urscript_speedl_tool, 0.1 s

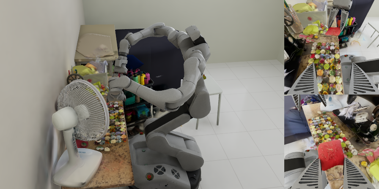R -192 1103 1711, -18 78 -60, -96 0 29, 70. L -175 1051 1463, -7 77 63, 99 -1 13, 109. Base. Camera 1238, 0 56 83, 100 0 0

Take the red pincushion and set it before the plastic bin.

speedl(in_tool([-0.023, 0.052, -0.050, -0.21, 0.08, 0.08]), a=5) # right
rq_move(119) # right
speedl(in_tool([0.017, -0.019, -0.024, 0.05, 0.00, 0.05]), a=5) # left
rq_move(22) # left
set_base([0.000, 0.000, 0.00])
